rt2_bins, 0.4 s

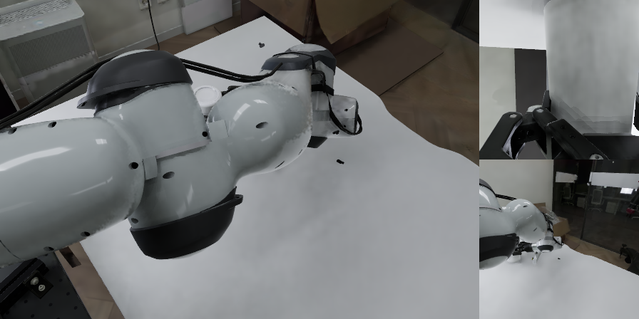R 577 264 85, -48 83 -27, -87 -50 0, 75. Camera 200 -352 767, 39 50 -77, 79 -62 0

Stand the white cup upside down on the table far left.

0 129 130 132 128 129 129 0
